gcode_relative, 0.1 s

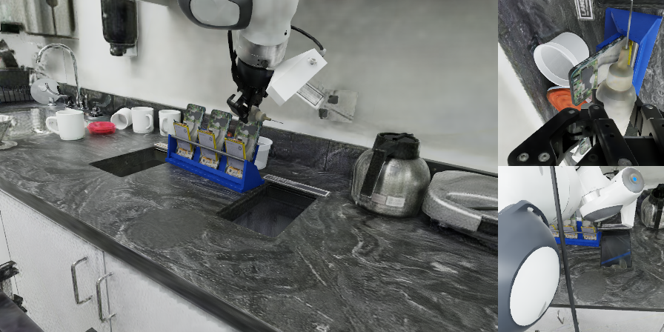R 604 -91 194, 48 39 -78, -87 15 -47, 28. Camera 13 -468 324, 80 49 -34, 55 -83 7

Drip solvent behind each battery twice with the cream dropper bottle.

G91 G1 X-0.5 Y-10.0 Z-4.0 A-4.1 B0.3 C0.0 S0.5
